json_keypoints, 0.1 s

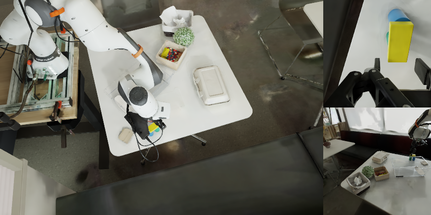R 519 -413 87, 19 11 -98, -52 85 0, 56. Camera 497 -901 1200, 4 45 -89, 99 -12 -2
{"arm": {"points": [496.8, -425.7, 203.7, 539.1, -445.1, 86.7, 499.6, -380.1, 86.4]}}

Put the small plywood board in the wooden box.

{"arm": {"points": [495.0, -424.3, 203.4, 537.4, -443.9, 86.4, 497.7, -378.7, 86.0]}}
